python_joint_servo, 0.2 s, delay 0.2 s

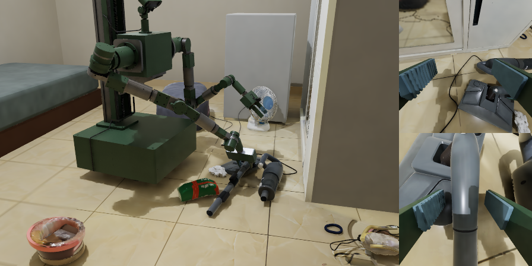R joints 153 -116 -110 11 51 42 -90, 604 146 65, 8 56 -83, 100 -7 5, 61. L joints -92 -86 106 -125 8 79 -16, 630 383 310, 74 -1 -67, 0 -100 2, 86. Torso joints 168. Base. Camera 1080 -1610 918, -37 86 -34, 92 40 0
right.servo_j([2.664, -2.027, -1.913, 0.197, 0.896, 0.725, -1.570])
right.gripper.move(0.061)
left.servo_j([-1.600, -1.505, 1.849, -2.180, 0.147, 1.382, -0.280])
left.gripper.move(0.086)
torso.move(0.168)
base.move(0.000, 0.000, 0.000)

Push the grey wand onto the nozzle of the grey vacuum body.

right.servo_j([2.674, -2.035, -1.921, 0.202, 0.902, 0.726, -1.561])
right.gripper.move(0.060)
left.servo_j([-1.631, -1.503, 1.854, -2.209, 0.139, 1.441, -0.280])
torso.move(0.158)
